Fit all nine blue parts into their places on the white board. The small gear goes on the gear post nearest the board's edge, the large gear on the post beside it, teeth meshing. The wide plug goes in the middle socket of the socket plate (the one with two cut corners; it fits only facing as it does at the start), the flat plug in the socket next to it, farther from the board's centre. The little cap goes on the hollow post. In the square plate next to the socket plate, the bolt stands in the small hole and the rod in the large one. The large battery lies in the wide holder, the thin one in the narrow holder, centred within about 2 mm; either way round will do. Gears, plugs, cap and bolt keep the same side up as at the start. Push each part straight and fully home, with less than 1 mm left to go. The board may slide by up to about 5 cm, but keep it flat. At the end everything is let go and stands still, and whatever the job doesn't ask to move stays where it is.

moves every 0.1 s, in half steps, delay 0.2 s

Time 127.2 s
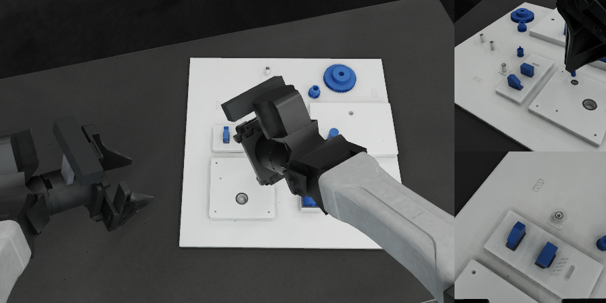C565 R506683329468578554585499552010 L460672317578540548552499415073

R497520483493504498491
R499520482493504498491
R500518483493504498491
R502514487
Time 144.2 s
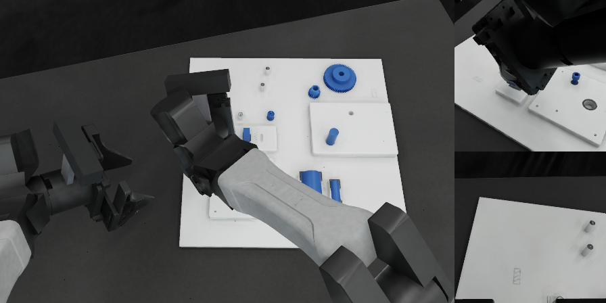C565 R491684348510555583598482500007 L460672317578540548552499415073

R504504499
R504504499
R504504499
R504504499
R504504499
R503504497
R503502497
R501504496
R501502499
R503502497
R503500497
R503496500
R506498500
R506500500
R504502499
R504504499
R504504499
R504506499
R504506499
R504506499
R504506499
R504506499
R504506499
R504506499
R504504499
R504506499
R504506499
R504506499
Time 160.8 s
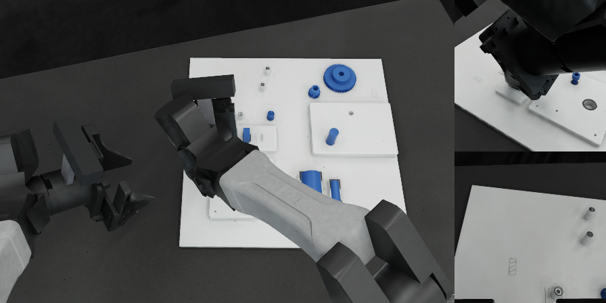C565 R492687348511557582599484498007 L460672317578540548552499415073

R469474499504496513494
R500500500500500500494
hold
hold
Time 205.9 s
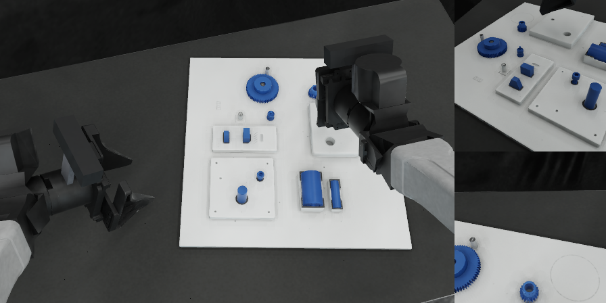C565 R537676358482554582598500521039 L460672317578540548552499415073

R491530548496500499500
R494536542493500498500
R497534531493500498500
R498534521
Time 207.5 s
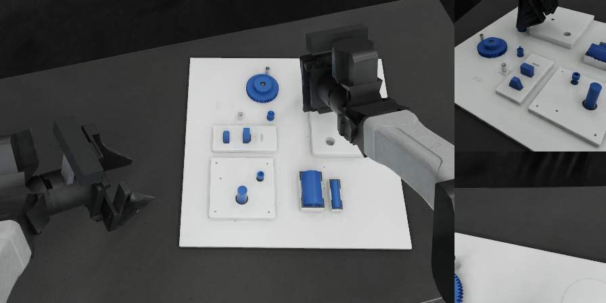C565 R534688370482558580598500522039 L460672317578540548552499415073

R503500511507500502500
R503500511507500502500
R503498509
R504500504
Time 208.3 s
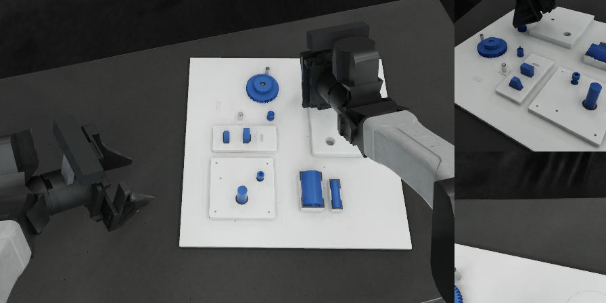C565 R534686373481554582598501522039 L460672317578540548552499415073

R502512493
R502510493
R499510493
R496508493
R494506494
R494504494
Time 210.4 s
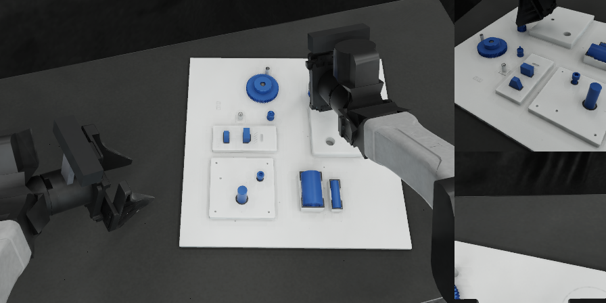C565 R534687372481554582598501522014 L460672317578540548552499415073

R500500500500500500489
R500500500500500500489
R499474501504500501490
R499448504510500502490
R498418507515500505490
R497386508521500505490
R497366508525500506490
R498350510528500506490
R476378521518496505490
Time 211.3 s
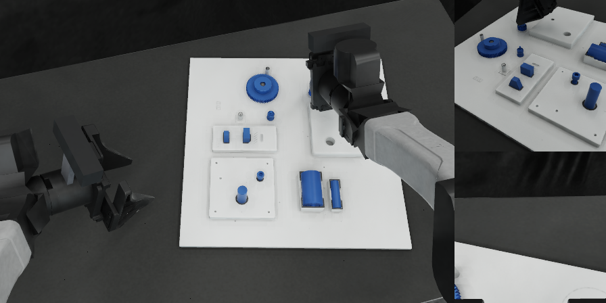C565 R534685372481553583598501522012 L460672317578540548552499415073

R454414533507492502490
R433446546499488499490
R421474551492486497490
R439510532483488494490
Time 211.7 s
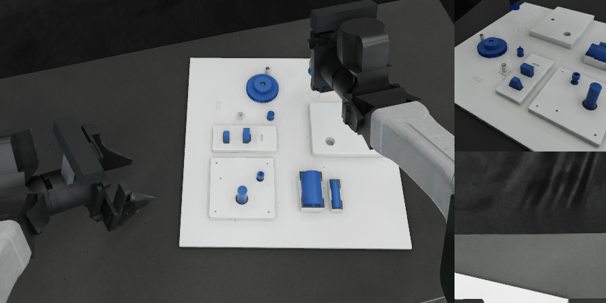C565 R530671377479546586597501523012 L460672317578540548552499415073

R449536519479488493490
R457538513478488491490
R466520511485490493490
R472514500490494496490
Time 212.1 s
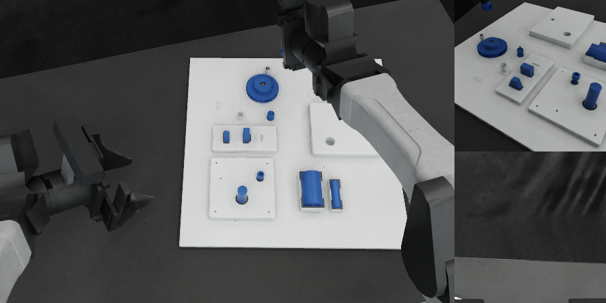C565 R519672384474549583596501529012 L460672317578540548552499415073

R475512485494496497490
R479502490
R482508493
R487516496
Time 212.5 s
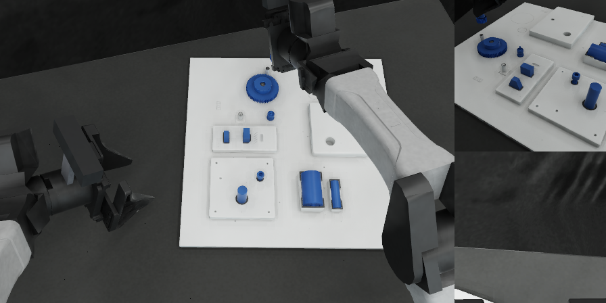C565 R514677385473554580595501532012 L460672317578540548552499415073

R494520497
R496520501
R496516504
R496512507
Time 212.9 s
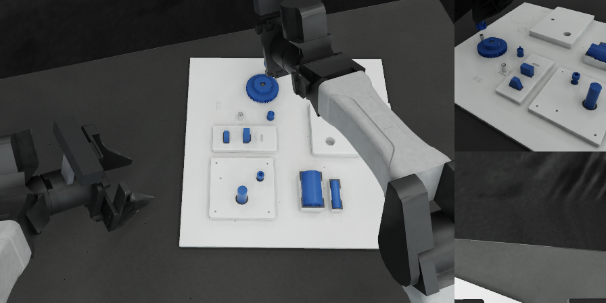C565 R512679383472556578594501533012 L460672317578540548552499415073

R496510507
R497508508
R497504508
R500504508
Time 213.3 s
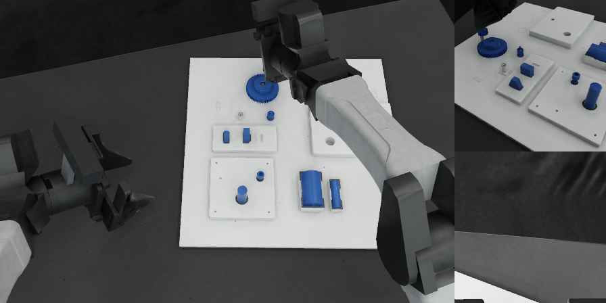C565 R512682383472556578594501534012 L460672317578540548552499415073

R500500508
R498500507
R500500506
R500500506
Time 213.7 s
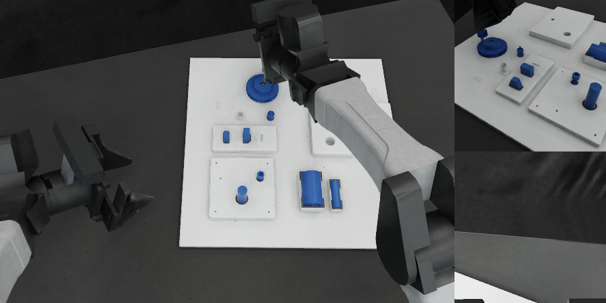C565 R512683383472555578594501534012 L460672317578540548552499415073

R500500506
R500500506
R500500506
hold
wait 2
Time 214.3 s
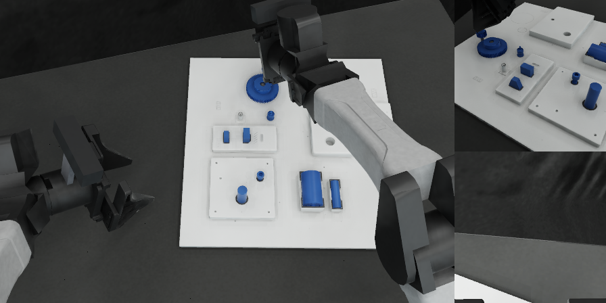C565 R511683384472555579594500533012 L460672317578540548552499415073

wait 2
R500500500
R501504499499500501490
R500508497
R499512496
R501514496
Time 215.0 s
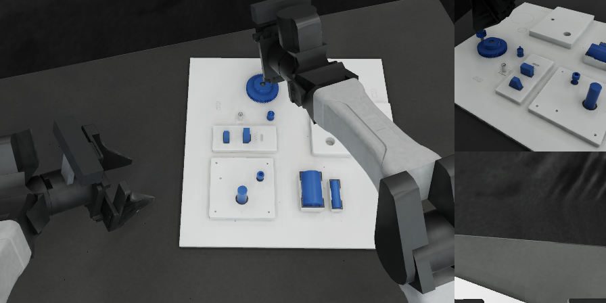C565 R511683384473554579595500532012 L460672317578540548552499415073

R504512499
R501516499
R501518499
R501520499
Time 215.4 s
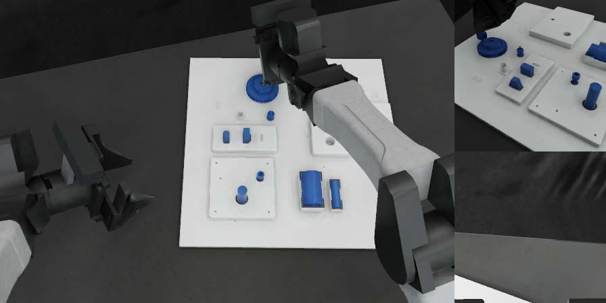C565 R512685384473554579595500532012 L460672317578540548552499415073

R500518500
R500514500
R500512500
R500506500
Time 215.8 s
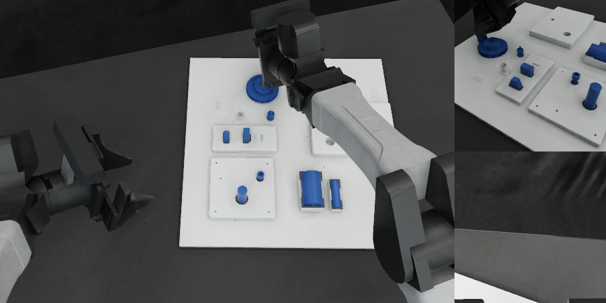C565 R512687384473555579595500532012 L460672317578540548552499415073

R500504500
R500506500
R500504500
R500504500
R501504499
R501504499
R501504499
R501504499
R501504499
R499504499
R499504499
R499504499
R500500500500500500520
R499498499500500500520
R499470501504500501519
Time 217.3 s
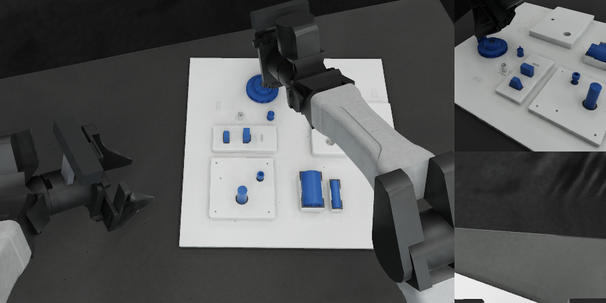C565 R511687384473554579595500532013 L460672317578540548552499415073

R497436506511500503500
R498398507517500506500
R497364508522500509500
R497344508525500509500
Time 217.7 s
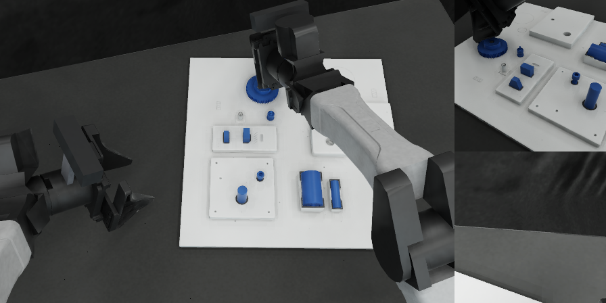C565 R511688384473555579595500532032 L460672317578540548552499415073

R496346507525500509500
R497342508527500510500
R502362484518500507500
R505380462511498503500
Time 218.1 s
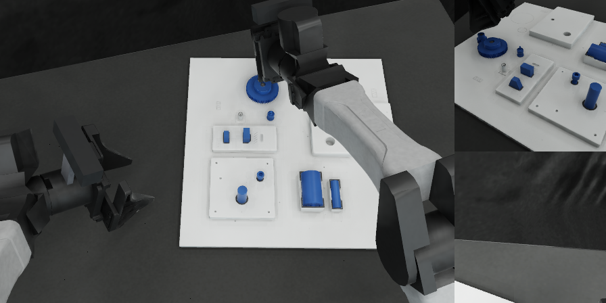C565 R511681384472551581595500532032 L460672317578540548552499415073

R510396435501498499500
R511402420496496499500
R507412435
R507434429492496497500
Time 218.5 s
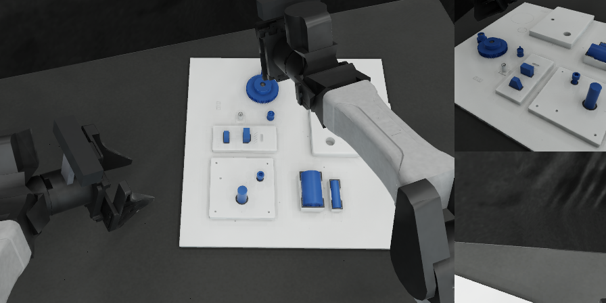C565 R513675379472552581595500532032 L460672317578540548552499415073

R510458421486496494500
R511472417482496493500
R513478410479496490500
R513472415480494491500
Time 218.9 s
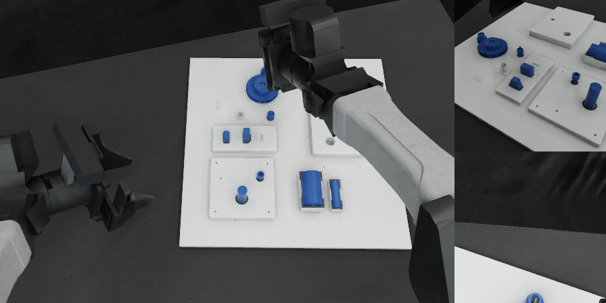C565 R514673370473558577594500533032 L460672317578540548552499415073

R513466421483496491500
R512464432486496494500
R509462441489496494500
R508464448490496496500
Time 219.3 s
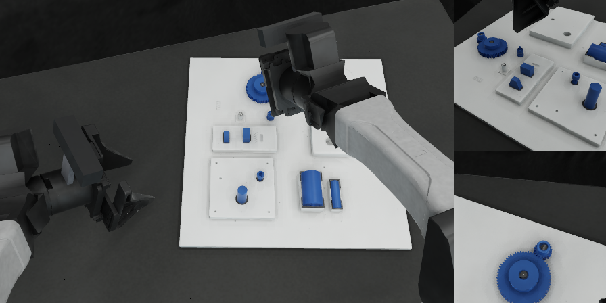C565 R516678359475569568594500535032 L460672317578540548552499415073

R506462455493496496500
R506458461494496497500
R505452468
R502450470500496500500
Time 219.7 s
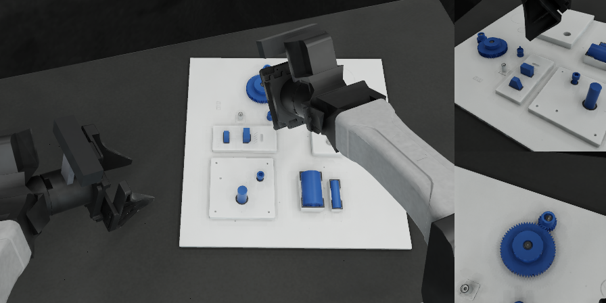C565 R517681353476575562594500535032 L460672317578540548552499415073

R500450472500496500500
R499452473500496500500
R499454473500496500500
R499452476
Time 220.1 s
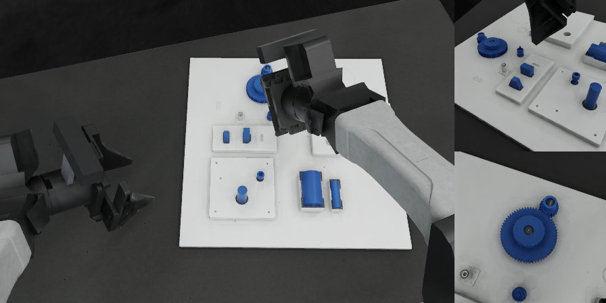C565 R518682351477577559593500536032 L460672317578540548552499415073

R499450479
R497446483504496501500
R497442486506496503500
R497440489507496502500
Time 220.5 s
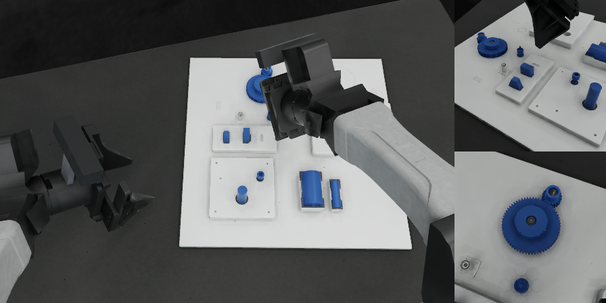C565 R518684349478579557593500536032 L460672317578540548552499415073

R497444491507496502500
R496458496506498503500
R499478499
hold
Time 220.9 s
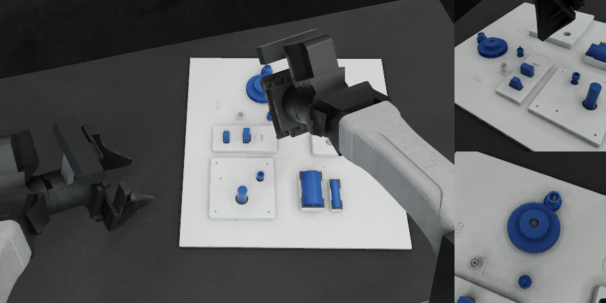C565 R518678348477578559593500537032 L460672317578540548552499415073

R503506500
R501504501
R501504504
R501504504
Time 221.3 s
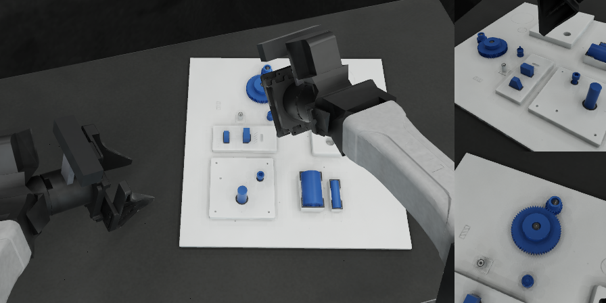C565 R517676347476577559593501537032 L460672317578540548552499415073

R501502504
R501502504
R500502503
R500502503
R499502504
R494508511
R488512520
R484522532
R482534542
R481548544
R481550541
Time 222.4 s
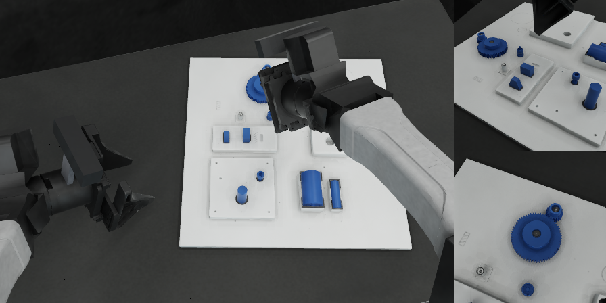C565 R516676350476577559593501537032 L460672317578540548552499415073

R484544535
R487534529
R487528527
R488522525
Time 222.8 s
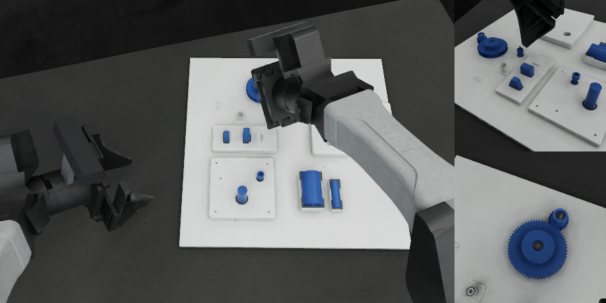C565 R514683354476578558593501537032 L460672317578540548552499415073

R488522522
R488520522
R487520524507500502500
R487518524507500502500
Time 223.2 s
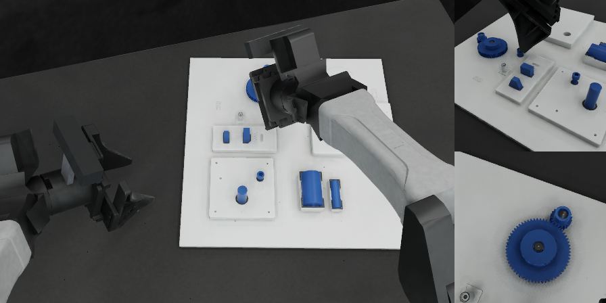C565 R514687355477579557593501537032 L460672317578540548552499415073

R488518525507500502500
R488516522507500502500
R488516522507500502500
R490510521508500503500
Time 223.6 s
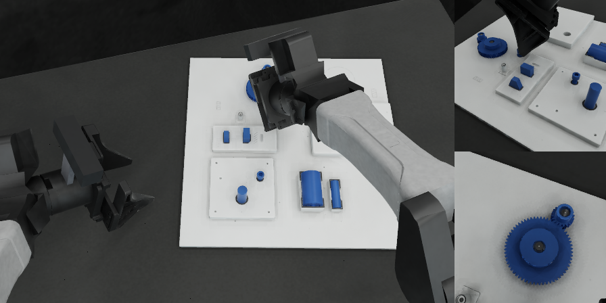C565 R514689356477579556593501537032 L460672317578540548552499415073

R490508521507500502500
R490510518507500502500
R493510515
R493510515
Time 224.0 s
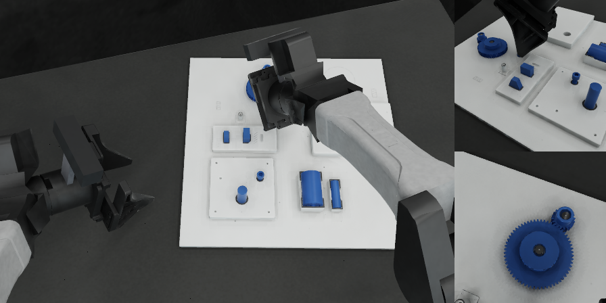C565 R514689356477579557593501537032 L460672317578540548552499415073

R493512513
R494508508
R496504504
R497496503
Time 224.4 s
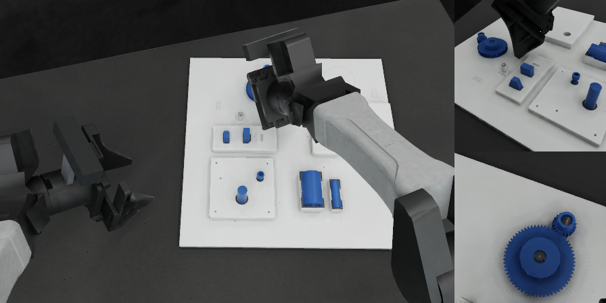C565 R513691358476578558593501537032 L460672317578540548552499415073

R500496503
hold
hold
hold
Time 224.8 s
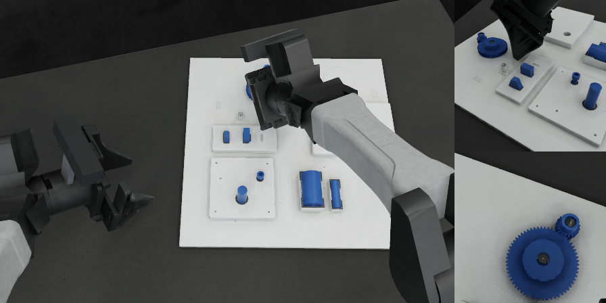C565 R512691358476577559593500538032 L460672317578540548552499415073

R500500500500500500481
R500500500500500500481
R500500500500500500493
hold
R500500500500500500488
R500500500500500500487
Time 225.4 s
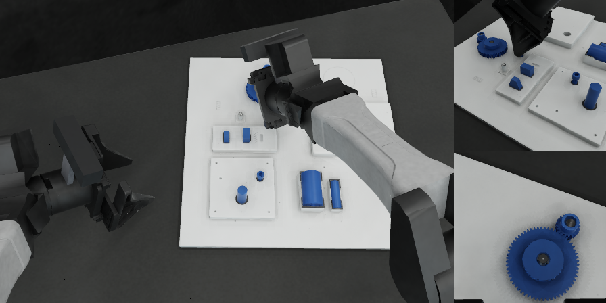C565 R512691358476577559593500538013 L460672317578540548552499415073

R500500500500500500490
R500500500500500500490
R500500500500500500490
R499476504504500501490
R497452506510500504490
R496422510514500506490
R494392511520500509490
R494372511524500510490
R494356511527500510490
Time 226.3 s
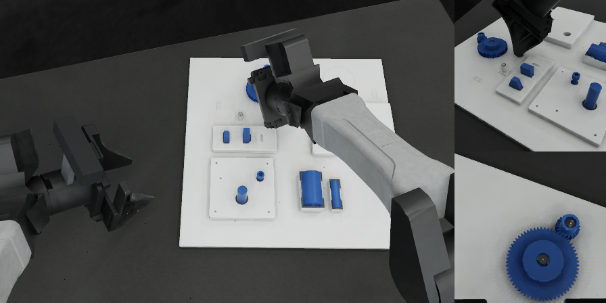C565 R512690358476577559593500538011 L460672317578540548552499415073

R477368508528494512490
R460392502528490512490
R445420495525486512490
R439440489524482510490
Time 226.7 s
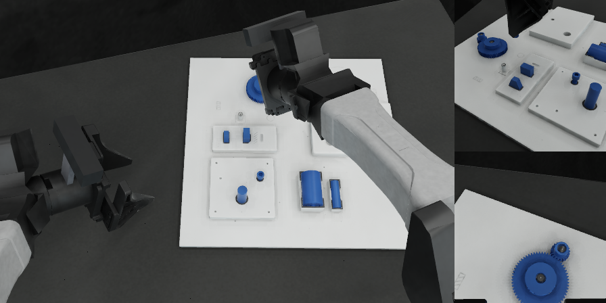C565 R511678360473570566592500538011 L460672317578540548552499415073

R449480482514486506490
R465510481506492503490
R482510484
R492524486
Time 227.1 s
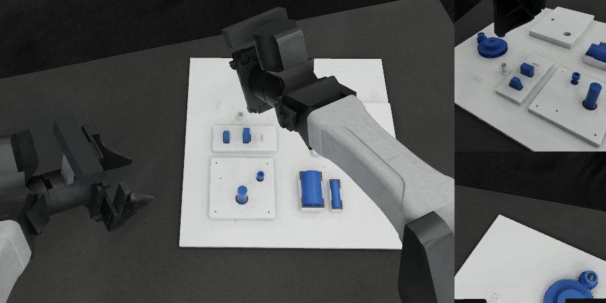C565 R501674360466563569589499545011 L460672317578540548552499415073

R497538486497500500490
R499548484493502498490
R497542486493500498490
R497546486493502498490
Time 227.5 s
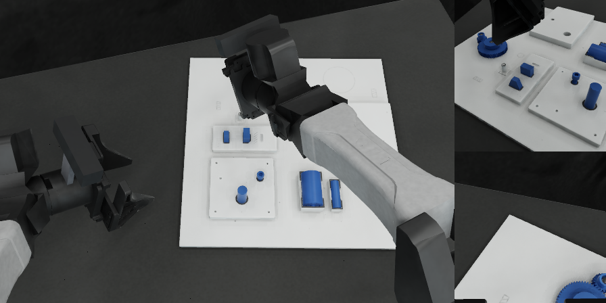C565 R499676359464562570589499546011 L460672317578540548552499415073

R500550483493502498490
R503550483492502497490
R503550483490502498490
R505544485490502498490
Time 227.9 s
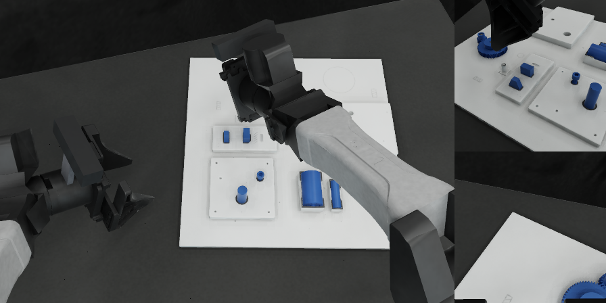C565 R498679359463562570588499547011 L460672317578540548552499415073

R505542485493502498490
R506540486493502498490
R506540486493502498490
R506538486493502498490
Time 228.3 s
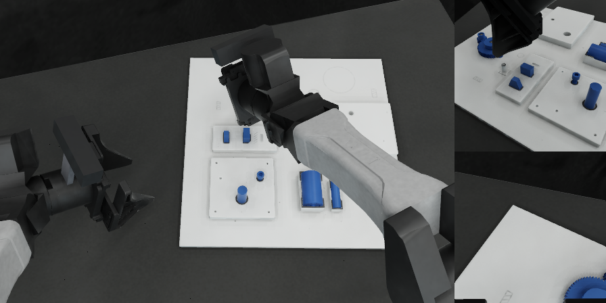C565 R498681359464562569588499547011 L460672317578540548552499415073

R505536485493502498490
R506532483493502498490
R506532483493502498490
R506532483493502498490
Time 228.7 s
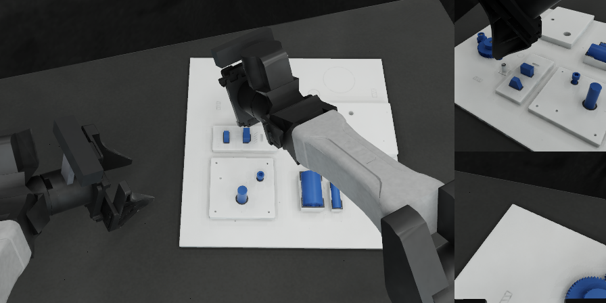C565 R498683359463562569588499547011 L460672317578540548552499415073

R506530483493502498490
R506526486493502498490
R503514492
R501506496
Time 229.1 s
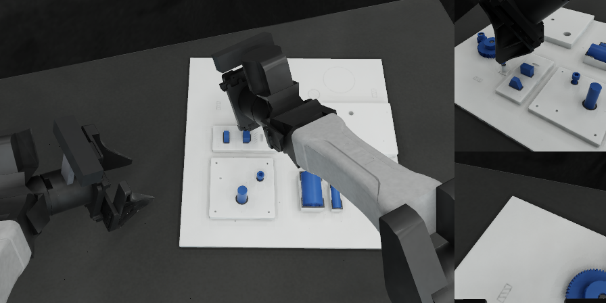C565 R498685358464564568588499547011 L460672317578540548552499415073

hold
hold
hold
hold
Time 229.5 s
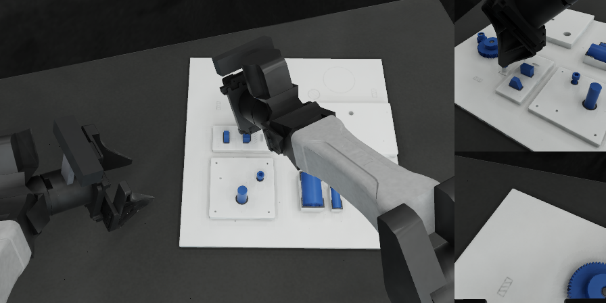C565 R498687357464564568588500547011 L460672317578540548552499415073

R501502499
R503504497
R503506497
R501508496
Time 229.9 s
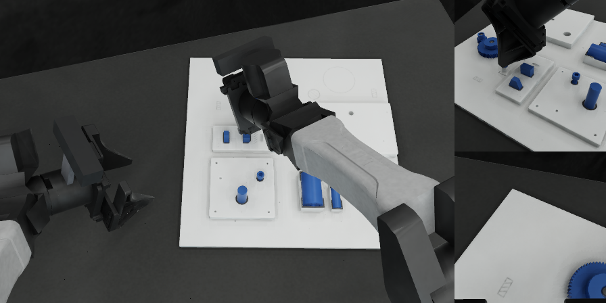C565 R498687357464564568589500546011 L460672317578540548552499415073

R501508496
R500508497
R501510499
R500510500
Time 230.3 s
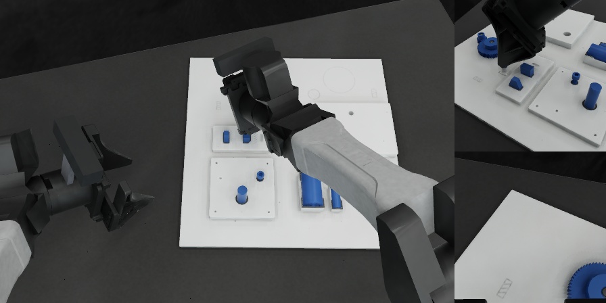C565 R498687358464564568589500546011 L460672317578540548552499415073

R500510500493502496490
R500510500487502493490
R500508500483500491490
R500508500482500490490
R500506500483500491490
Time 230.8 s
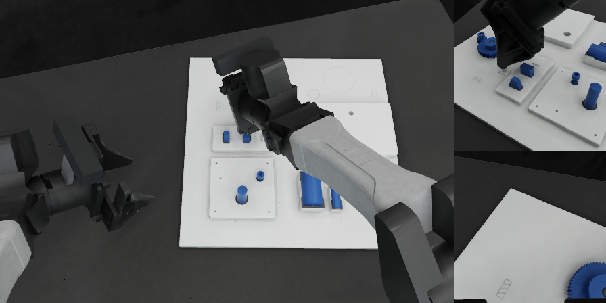C565 R498687358465565567589500546011 L460672317578540548552499415073

R500504500483500491490
R500504500487500493490
R500504500492500497490
hold
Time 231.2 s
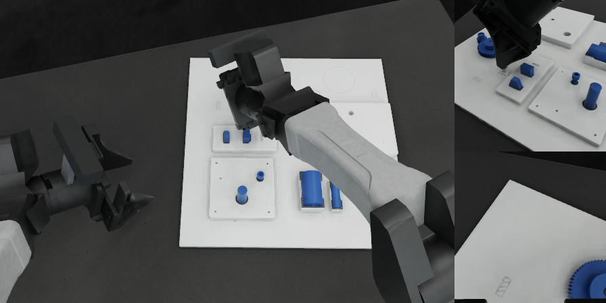C565 R498688358468571562589500546011 L460672317578540548552499415073

hold
hold
hold
hold
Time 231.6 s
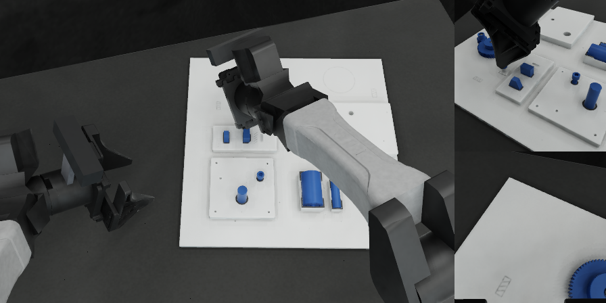C565 R498688358468573561589500546011 L460672317578540548552499415073

hold
hold
hold
R500500500500500500519
